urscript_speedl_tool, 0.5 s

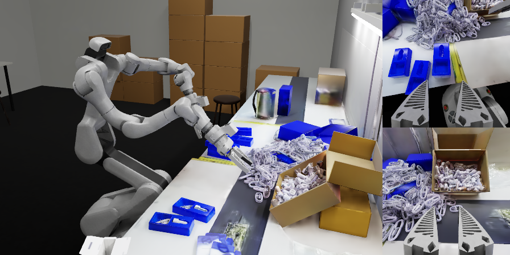R 257 710 1432, 72 65 -25, -33 1 -94, 70. L 76 715 1862, 36 91 -22, -52 0 -86, 98. Base. Camera 836, 0 34 94, 100 0 0

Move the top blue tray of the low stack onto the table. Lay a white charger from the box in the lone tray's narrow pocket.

speedl(in_tool([0.000, 0.000, 0.000, 0.00, 0.00, 0.00]), a=5) # right
rq_move(107) # right
speedl(in_tool([0.000, 0.000, 0.000, 0.00, 0.00, 0.00]), a=5) # left
rq_move(44) # left
set_base([0.044, -0.018, 0.018])
